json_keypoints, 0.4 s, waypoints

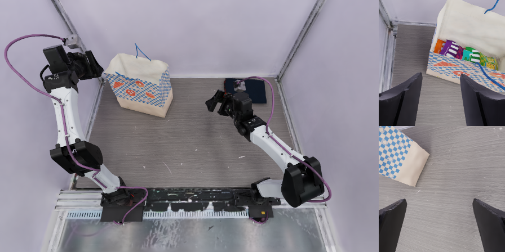R 378 -126 232, 86 37 -35, 17 -85 -49, 88. L 463 398 374, 90 -7 -43, -1 -99 13, 51. Camera -165 -12 972, 50 1 -87, 0 -100 -2
{"right": {"points": [275.5, -170.5, 274.2, 369.1, -79.2, 258.3, 387.6, -171.9, 205.2]}, "left": {"points": [355.4, 406.2, 426.2, 463.0, 362.8, 379.1, 463.8, 433.3, 369.6]}}

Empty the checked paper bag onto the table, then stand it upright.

{"left": {"points": [408.2, 436.4, 411.0, 512.2, 382.2, 367.8, 523.3, 451.7, 364.5]}}
